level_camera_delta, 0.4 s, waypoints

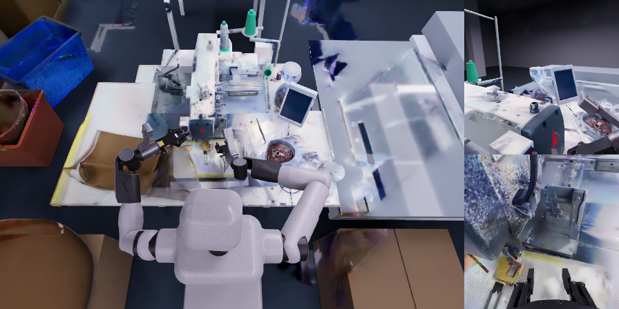R -37 1144 644, -34 55 77, 94 13 32, 38. L -193 977 608, 82 9 57, 57 0 -82, 19. Camera 1208, 1 89 45, 100 -1 0

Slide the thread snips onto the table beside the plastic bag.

R434518455494513491501 L500500500500500500501
